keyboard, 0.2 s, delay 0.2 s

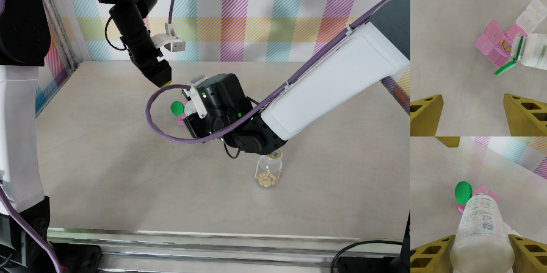R -13 389 483, -35 45 82, 83 -26 49, 49. L -128 347 583, 23 96 14, 54 -1 -84, 63. Camera 479, -1 69 72, 100 1 0

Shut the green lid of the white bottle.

R> d1 r19 s2 k1 e3 j11 x10 L> a2 r23 s11 i2 q13 l5 z17
